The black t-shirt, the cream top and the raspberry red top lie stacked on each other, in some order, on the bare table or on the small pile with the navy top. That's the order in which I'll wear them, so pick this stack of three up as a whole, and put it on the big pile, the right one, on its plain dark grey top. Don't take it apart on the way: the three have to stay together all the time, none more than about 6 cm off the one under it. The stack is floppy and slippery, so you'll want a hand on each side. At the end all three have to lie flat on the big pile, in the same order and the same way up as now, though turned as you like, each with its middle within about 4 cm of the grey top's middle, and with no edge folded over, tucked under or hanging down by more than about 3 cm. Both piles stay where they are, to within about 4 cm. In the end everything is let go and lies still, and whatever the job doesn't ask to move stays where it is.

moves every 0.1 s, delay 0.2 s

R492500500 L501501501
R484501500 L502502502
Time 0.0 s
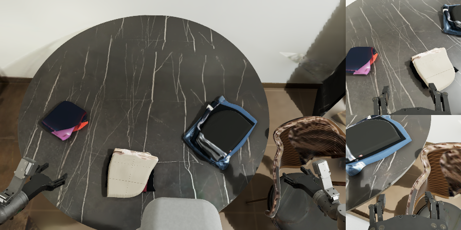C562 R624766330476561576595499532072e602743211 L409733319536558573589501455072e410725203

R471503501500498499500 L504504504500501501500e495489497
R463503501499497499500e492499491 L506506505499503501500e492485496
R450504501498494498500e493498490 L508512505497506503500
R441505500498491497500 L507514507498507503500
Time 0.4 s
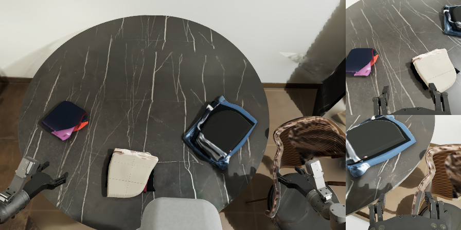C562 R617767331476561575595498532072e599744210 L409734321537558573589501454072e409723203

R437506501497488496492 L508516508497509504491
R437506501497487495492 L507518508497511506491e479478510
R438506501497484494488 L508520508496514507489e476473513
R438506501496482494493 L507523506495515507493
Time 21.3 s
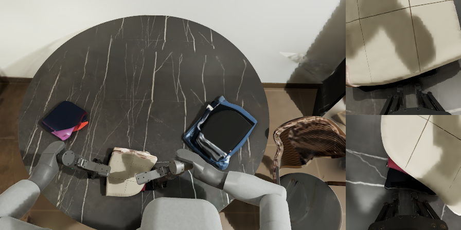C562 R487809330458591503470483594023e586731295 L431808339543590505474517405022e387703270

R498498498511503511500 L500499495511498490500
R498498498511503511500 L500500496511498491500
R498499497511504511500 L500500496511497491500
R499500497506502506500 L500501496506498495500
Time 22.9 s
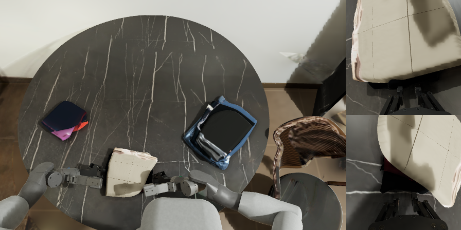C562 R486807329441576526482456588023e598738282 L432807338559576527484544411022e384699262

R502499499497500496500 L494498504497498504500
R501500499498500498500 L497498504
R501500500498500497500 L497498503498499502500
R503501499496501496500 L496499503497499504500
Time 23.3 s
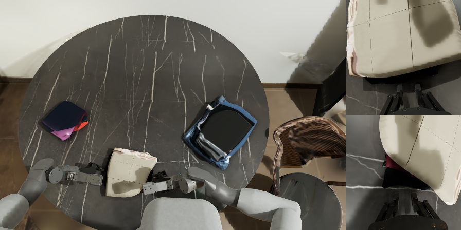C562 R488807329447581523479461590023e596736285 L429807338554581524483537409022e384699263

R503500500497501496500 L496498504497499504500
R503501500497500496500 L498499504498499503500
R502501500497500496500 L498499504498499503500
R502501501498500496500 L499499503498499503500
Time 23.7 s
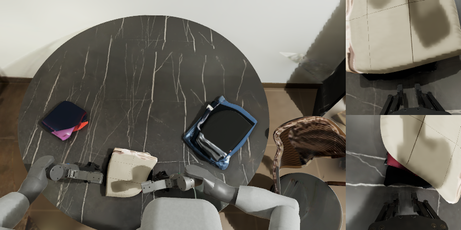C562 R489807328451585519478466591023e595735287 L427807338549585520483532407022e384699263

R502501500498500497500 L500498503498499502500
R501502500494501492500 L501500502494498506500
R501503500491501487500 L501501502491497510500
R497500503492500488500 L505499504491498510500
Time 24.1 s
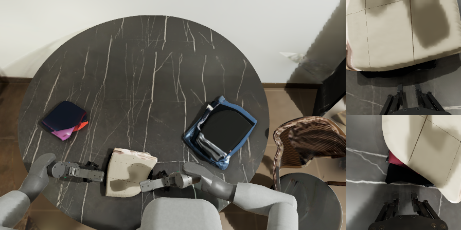C562 R490808328455588517476470592023e593734289 L426807338546587518483529406022e384699263

R498501504493500488500 L504499504492498509500
R499502503494500491500 L504499505494498507500
R498501503495500492500 L504500504495498506500
R500503502495501491500 L504500503494498506500
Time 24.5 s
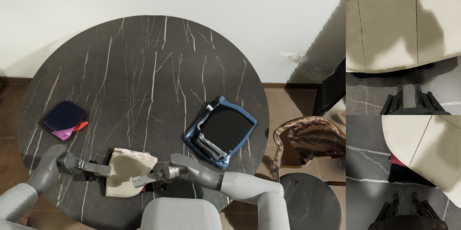C562 R490809328473596504472488595023e582728298 L426809337530595506484511402022e386702268

R497502502494501491500 L504500503494498507500
R498501502496501494500 L503500504496499505500
R499500503 L503499503
hold
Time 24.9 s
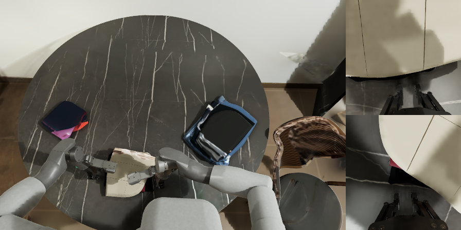C562 R489810328484599496472499596023e573725302 L427809338521598498486501401022e388704273

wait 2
R500501500 L500501501
R500502500 L500502500
R500503500 L500503500
R500503499 L500503500
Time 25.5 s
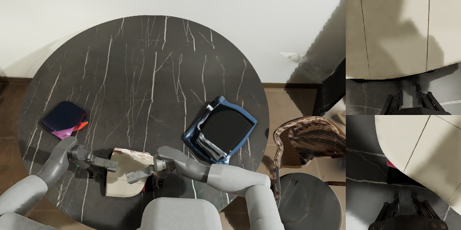C562 R489810328485599496473500596023e571724303 L427809338521598497486500401022e388705274

R500503499 L500504500
R500503500 L500504500
R500504500 L500503499
R499504500 L501503499
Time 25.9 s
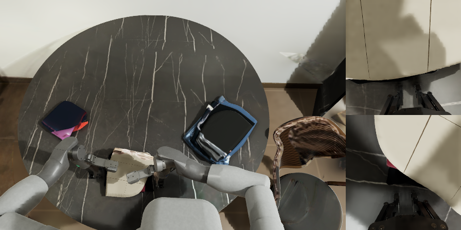C562 R490811328485599496473500596023e571724303 L427810338520598497486500401022e388705274

R500500500 L500500500
R500500500
L500499500
hold
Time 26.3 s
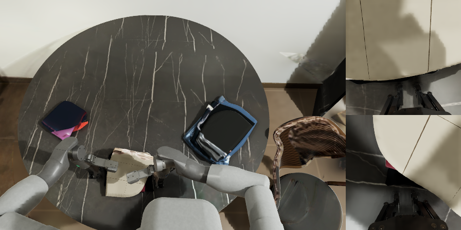C562 R489811328485599496473500596023e571725302 L427810338520598497486500401022e389705274

R500501500
R500502500
R500503500
R500500500
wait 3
R499500500 L501500500
L502500500
R498500499 L503499499
R498499500 L504499499
R497499500 L503500500
R496499500 L503500500
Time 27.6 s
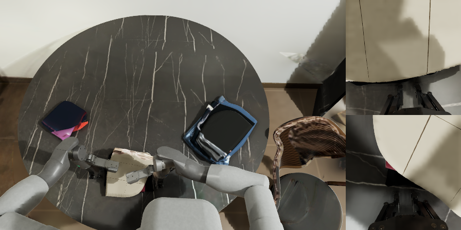C562 R489811328485599496473500596023e570725303 L428810338521598497486500401022e389705274

R496499501 L503500500
R496500501 L504500500
R496499501 L505500500
R496499501 L505500500
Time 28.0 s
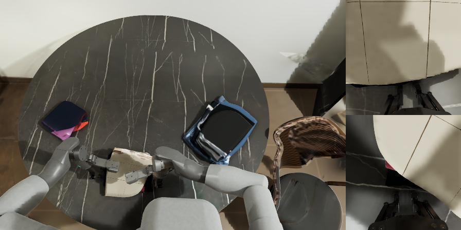C562 R488811328486599496473500596023e570725303 L429810338520598497486500401022e389705274

R497499501 L504500500
R497499501 L504500500
R497499500 L505500500
R497499500 L504500500
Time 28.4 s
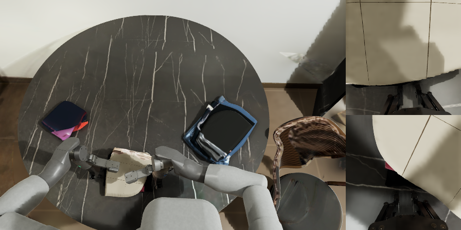C562 R488811328486599496473500596023e569724303 L428810338520598497487500401022e389705274

R497499501 L504500500
R497499501 L504500500
R497499500 L504500500
R497497500 L504498500
R497494501 L504496500
R496492501 L504495499
R495491501 L503494499
R495493500 L503496499
R495495500 L503498500
R495496500 L503500499
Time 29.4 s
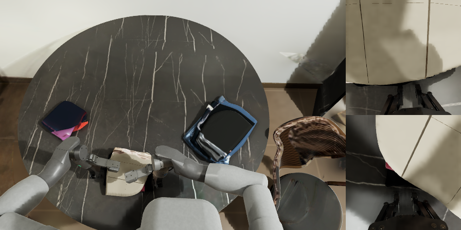C562 R488810329487599496473500596023e569724303 L429808338520598497486500401022e388705274

R495496500 L502500499
R495496500 L502500499
R496497499 L503500499
R496497499 L503500499
R496498500 L503500499
R496498500 L503500499
R496498500 L503500499
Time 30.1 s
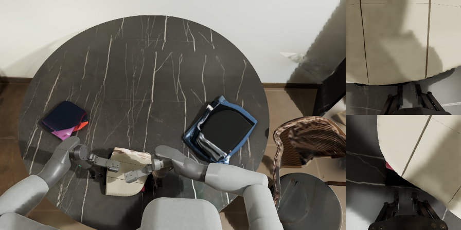C562 R488809329486599496473500596023e570724303 L429808338520598497486500401022e388704274

R496497500505499505500 L503499499506501496500
R495497500510500509500 L503499500511502493500
R496497498512500510500 L503499496512503492500
R496498497512500510500 L503499495513503493500
R496498497512500510500 L502500494512503493500
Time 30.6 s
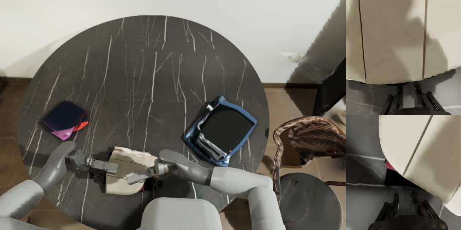C562 R488808330479598506474489596023e575726301 L429807339526596509485513402022e386702269

R496498496512500510500 L502501493512503493500
R497498496506500506500 L501502494506502496500
R497499495 L500503493
R498499500 L500502498
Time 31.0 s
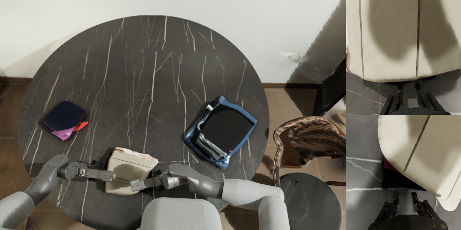C562 R487808330468592522477470592023e584732294 L430807339535590525484532407022e384698263

L499502499
L498502499
L498501499
L498501499
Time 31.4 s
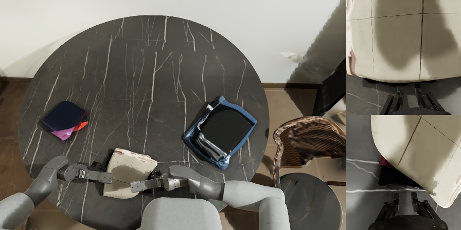C562 R486808329466592522477469592023e585733293 L431807339536590525483532407022e384697262

hold
hold
hold
hold
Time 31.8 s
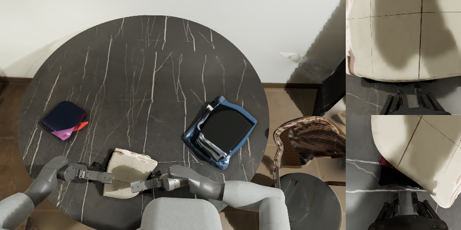C562 R486808329466592522477469592023e585733293 L431807338536590524483532407022e384697262

hold
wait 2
R501500500499500499500 L496500499498500501500
R503501499497501498500 L493500498497499501500
R504500500496501498500 L493499501497499501500
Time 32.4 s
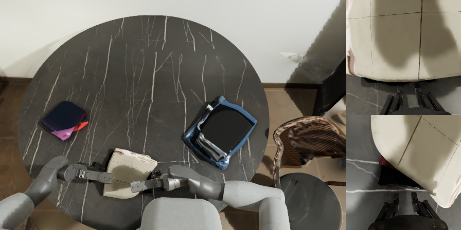C562 R486808329467592522477470592023e585733293 L430807338535591523483531406022e384697262

R503500500496501498500 L494498501497500501500
R503500501497501498500 L496498502498500501500
R502500500498501498500 L498498502498500501500
R502502500493503495500 L499500502493500503500
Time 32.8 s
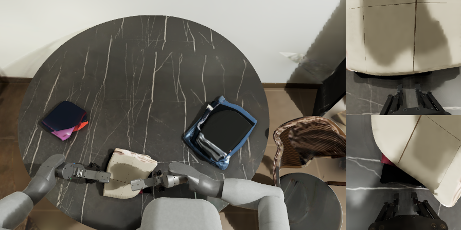C562 R488808329469593518477475594023e583732295 L427808337533592519483525405022e384698263

R501504499488505492500 L499501503488500505500
R500501503492503494500 L502500506493500503500
R500501503495502496500 L503499507495500502500
R501503500494503495500 L502501502493499503500
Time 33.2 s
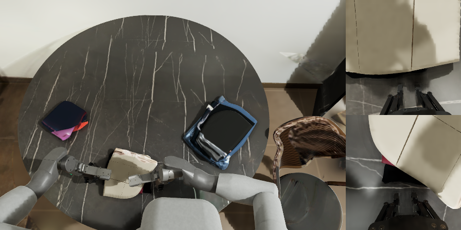C562 R488809328476597509480486597023e579730297 L425809335529595508482513402022e385700266

R500503500493503495500 L504501505494499502500
R500503501493502496500 L504501504494500502500
R500502501496501497500 L502500504496500502500
R499501501 L504499504
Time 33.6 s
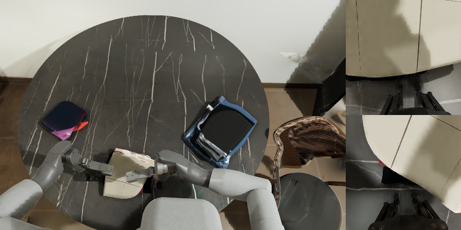C562 R488810328482598500483497599023e573728300 L426810336525597498483502401022e387703271

R498500500 L503500503
R499501500 L504500502
R498501500 L505500502
L504500501
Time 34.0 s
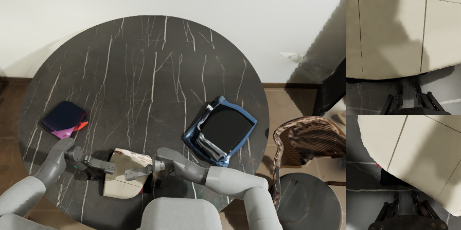C562 R487811328484599498484499599023e570727301 L426810336523597495483499401022e388704273

R498500499 L504500501
R498500499 L504500501
R497500499 L505500500
R497500500 L505500500
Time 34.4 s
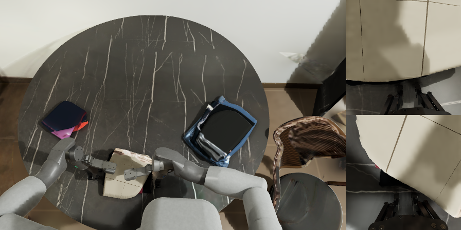C562 R487811329484599498484499599023e569727301 L427810337523597496483500401022e388705273

L504500500
L504500500
L504500500
L504500500
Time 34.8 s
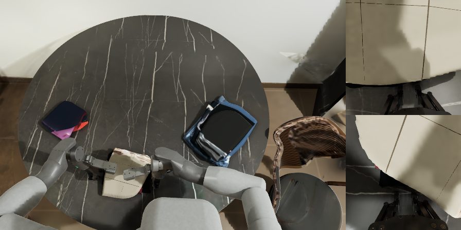C562 R486811329485599498484499599023e568727301 L428810336523597496484500401022e388705274

L504500500
L503500500
L503500500
L503500500
L502500500
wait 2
L503499500
L503498500
L504496500
L504494500
L504492500
L504491500
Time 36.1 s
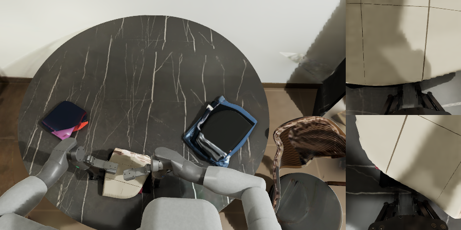C562 R486811329485599498484500599023e568727301 L428810336523597496483500401022e388705274

L504493501
L503496501
L503497501
L503497501
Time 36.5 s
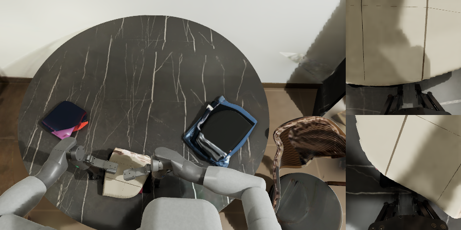C562 R486811329485599498484500599023e568727301 L428808336523597496483499401022e388704273

L503497501
L503497501
L503498501
L503498501
L503495501
L504493501
L504492501
L505492501
L504494501
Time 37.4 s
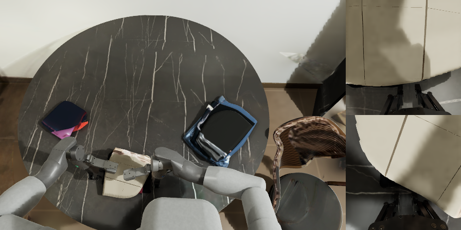C562 R486811329485599498484500599023e568727301 L429807336523597496483499401022e388704273

L503496501
L502497501
L501497501
L501498501
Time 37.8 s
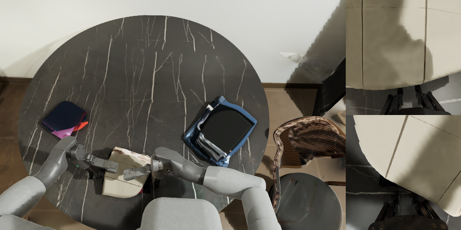C562 R486811329485599498484500599023e568727301 L429806336523597496483500401022e387703273

hold
hold
hold
hold
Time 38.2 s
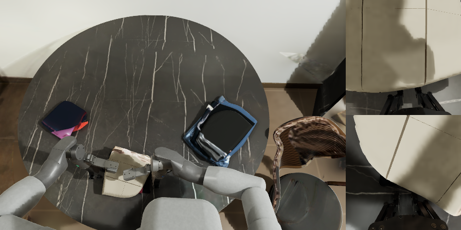C562 R486811329485599498484500599023e568727301 L430805336523597496483500401022e387703272

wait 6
L500501501508501497500
L500502501515502495500
L498503495509502497500
L498504494509501497500
L499504498515501495500
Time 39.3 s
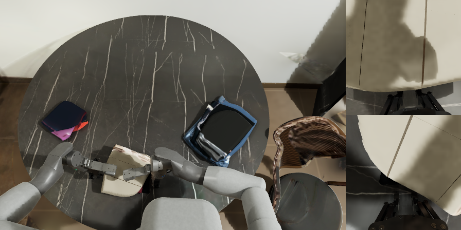C562 R486811329484599498484500599023e568727301 L430805338528596508482514403022e385700267

L498506494516499495500
L499506492515497495500
L501506490512493495500
L500506491509489496500
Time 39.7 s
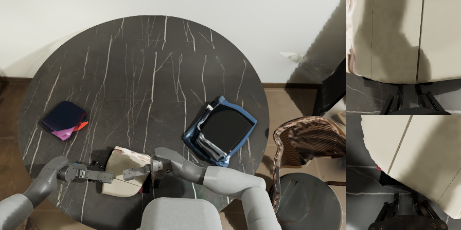C562 R486811329484599498484500599023e568727301 L430805339533590527484534407022e383696261

L501505492504488495500
L502504492501488494500
L503503493500491492500
L504503494499494491500
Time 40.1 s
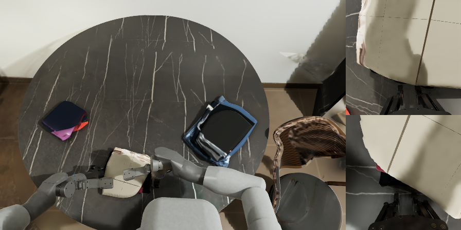C562 R486811329484599498484500599023e568727301 L430805338535582546500549413022e382693257

L503504495499497494500
L503504495
L503503495
L503503496
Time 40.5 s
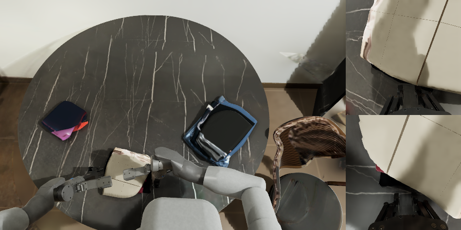C562 R486811329485599498484500599023e568727301 L430805338537578550515549414022e382693256

L503503496
L503503496
L503503495
L503503495
L503503496497501500500
L503502496494500500500
L504501497494499499500
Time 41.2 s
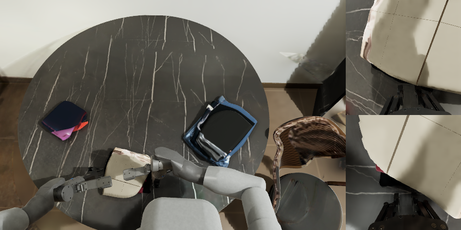C562 R486811329485599498484500599023e568727301 L430806338537578550515548414022e382693256

L504500499495499499500
L504500499494499499500
L504500500494499499500
L504500500495500499500
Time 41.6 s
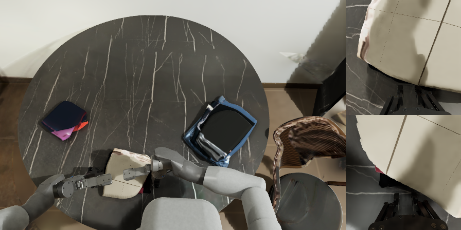C562 R486811329485599498484500599023e568727301 L430806337537582544517541410022e382693257

L504499500495500499500
L504499500495499499500
L504500500495499499500
L504500500497500499500
